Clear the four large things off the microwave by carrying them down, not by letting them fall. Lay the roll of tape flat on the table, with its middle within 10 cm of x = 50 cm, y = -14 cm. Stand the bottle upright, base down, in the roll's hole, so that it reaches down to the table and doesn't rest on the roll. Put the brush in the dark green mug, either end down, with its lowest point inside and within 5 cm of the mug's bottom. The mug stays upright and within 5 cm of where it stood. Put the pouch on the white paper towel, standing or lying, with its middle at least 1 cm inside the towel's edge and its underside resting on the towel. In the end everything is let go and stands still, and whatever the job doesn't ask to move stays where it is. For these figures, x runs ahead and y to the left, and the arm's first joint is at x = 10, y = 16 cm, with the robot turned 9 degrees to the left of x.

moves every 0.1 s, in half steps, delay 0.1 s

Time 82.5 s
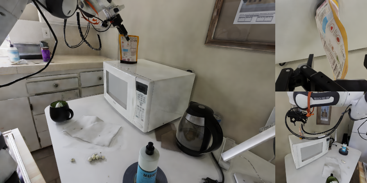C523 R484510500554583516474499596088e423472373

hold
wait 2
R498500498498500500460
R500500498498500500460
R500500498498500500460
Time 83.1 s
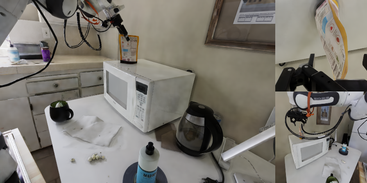C523 R484511501554583516474499596080e423473374

R500500496498500500460
R500500496498500500460
R500500496498500500460
R500500498498500500460
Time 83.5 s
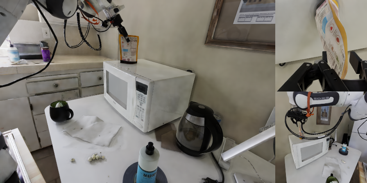C523 R484511501554583515474499597041e423473374

R500500498498500500464
R500500500500498498474
R500500500500498498484
R500500500500498498492
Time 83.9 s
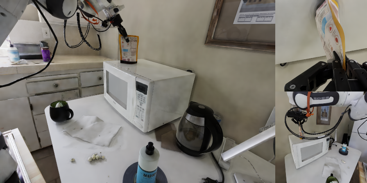C523 R484511500554583515474500597008e423473374

R500500500500498500492
R500500500500498500492
hold
hold
hold
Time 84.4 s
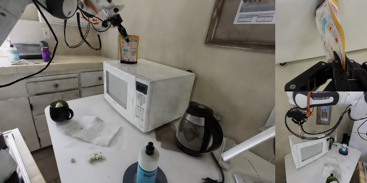C523 R484511500554583514474500596008e423472374

hold
R497472490
R492444479502500500492
R482436453502502500492
R472438426502506502492
R463452410500506502492
R458472395498508502492
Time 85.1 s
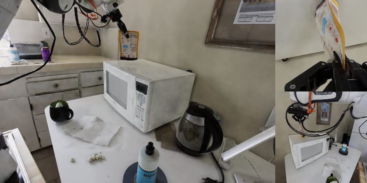C523 R482502495554583516474499597008e420467368

R454490389498508500492
R454502389500510500492
R453506385502512500492
R453508383502514500492
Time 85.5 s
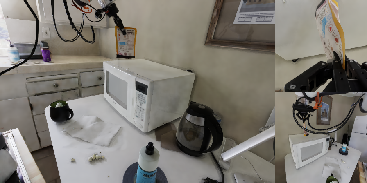C523 R478499484554583514476500597008e415459359

R455506383502514498492
R455504381502514498492
R453504381504514496492
R457504383504512496492
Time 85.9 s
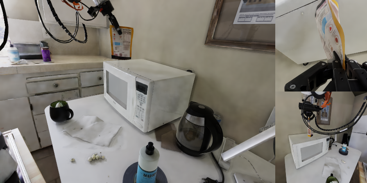C523 R472499471553584511480500598008e404452347

R459502383502512496492
R461502381502510496492
R461500385502510496492
R461504387502510496492
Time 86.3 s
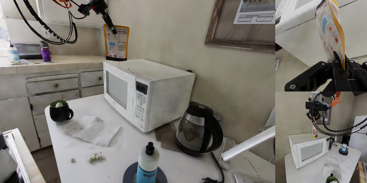C523 R467500456554584509485500599008e389448338

R460508389502510496492
R458510395502508498492
R456520397504508498492
R456528399504508498492
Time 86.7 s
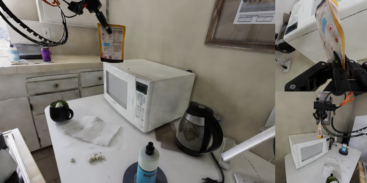C523 R463500442555583505490501600008e375448329

R459534403504508498492
R459546409504508500492
R462556415504508500492
R464562420504508500492
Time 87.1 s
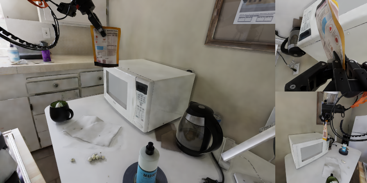C523 R458504429556583502495501600008e364451321

R469572430504510500492
R471580438506510498492
R474584446506512498492
R476592454506512500492
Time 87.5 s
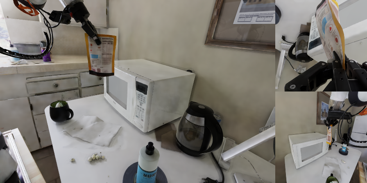C523 R454514419556583500498502600008e357454315

R477596462506512500492
R480594471508512499492
R482598479508512497492
R485598483506512498492
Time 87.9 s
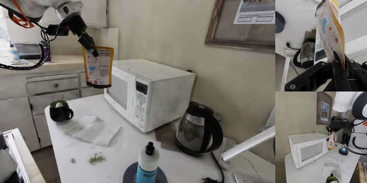C523 R452528413555583498502501600008e354456313

R487596485506512498492
R491598487504512498492
R495600488504514498492
R497600492504514498492
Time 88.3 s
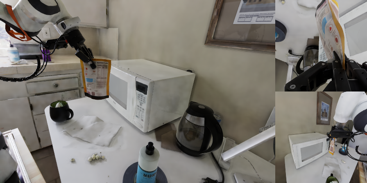C523 R450542410555583496506501600008e353456314

R499602492504512498492
R502602494504512498492
R501600492502512498492
R502602494502512498492
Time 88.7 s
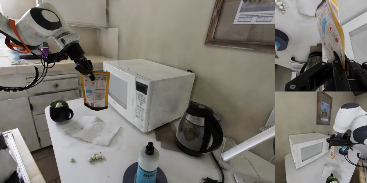C523 R449556408555583494510500599008e354455320

R500604496502510498492
R500600496504510500492
R498596498504508500492
R498586500504508500492
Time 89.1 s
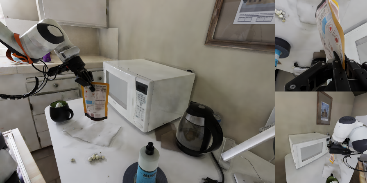C523 R449570407556583492514500599008e357454328

R498574502504506500492
R496554506504504500492
R496544506
R496538506
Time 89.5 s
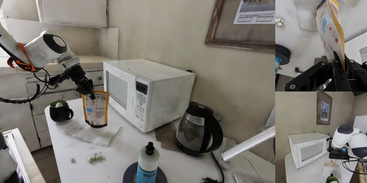C523 R449579406556583491515500599008e360453336

R498536506
R498534506e524498530
R498530506e524498528
R496530506
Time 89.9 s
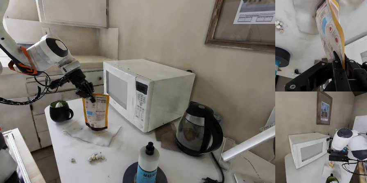C523 R449583406556582491515500599008e362453340

R495528508504504502492
R495526510504504502492
R497518512
R497512514
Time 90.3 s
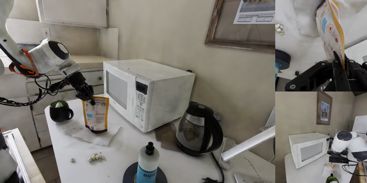C523 R449587405556582490516501599008e364453343

R497506514
R497504514
R497504512
R497504512
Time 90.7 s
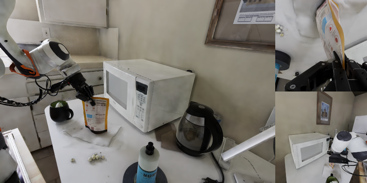C523 R449587405556582490516501599008e364453344

R497504510
R499504508
R500502504
hold
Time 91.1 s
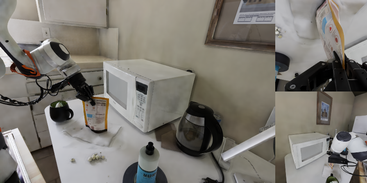C523 R449588407556583491517499599008e365453344

hold
hold
hold
hold
R500500500500500500532
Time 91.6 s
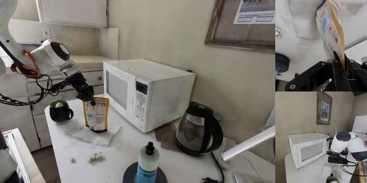C523 R449588407555583491517499599008e366453344

R500500500500500500532
R500500498500500500531
R500500498500500500522
R500500498500500500513
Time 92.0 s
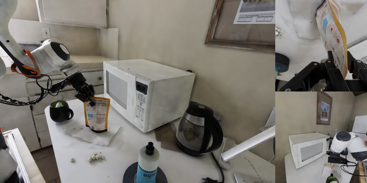C523 R449588407555583491517499599032e366453344

hold
hold
hold
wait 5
R486480501500500500540
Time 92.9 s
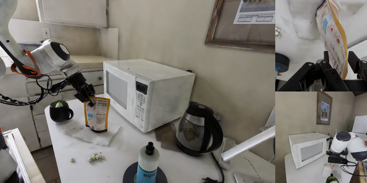C523 R449588407555583491517499599040e365453344

R474460504500500500540
R454434505500500500540
R442416502496500498536
R440410498494500496526
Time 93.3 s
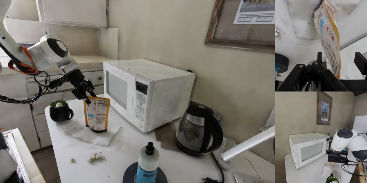C523 R445583409554584493517496598066e364452338

R444410496494498496517
R463434493494500496508
R481456489494500498500
R495478486494502500500
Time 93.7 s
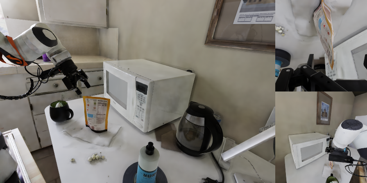C523 R438572410556582495516495599088e357453326

R499490486492502503500
R499496484492502503500
R497498486492502503500
R495496490494500502500
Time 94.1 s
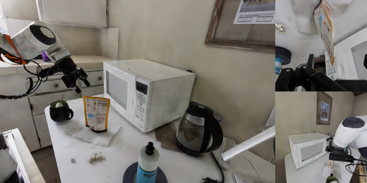C523 R438571409556582493517497599088e356454324

R496496496
R496494500
R498496502
hold
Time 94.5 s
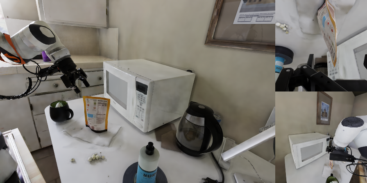C523 R437571408555583492517499599088e356454324

hold
hold
hold
hold
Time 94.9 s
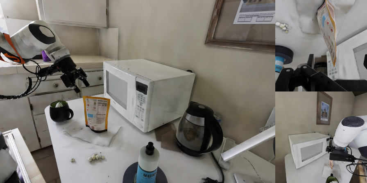C523 R437570409556583492517499599088e356454324

hold
hold
hold
hold
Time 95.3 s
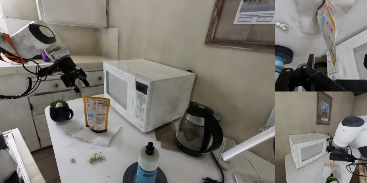C523 R437570409556583492517499599088e356454324

hold
hold
hold
hold
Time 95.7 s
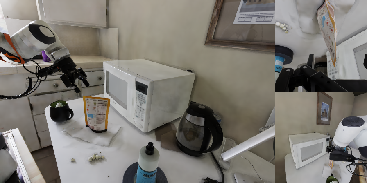C523 R437570409556583492517499599088e356454324

done
